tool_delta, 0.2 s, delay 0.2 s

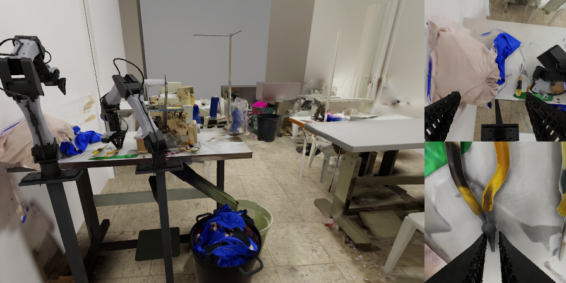R -533 451 1171, 8 100 -4, -97 8 22, 20. L -772 137 1083, -10 86 50, 98 -1 21, 94. Camera 466, 0 34 94, 100 0 0

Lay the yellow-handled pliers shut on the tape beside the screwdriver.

R493524497491498500499 L500500500
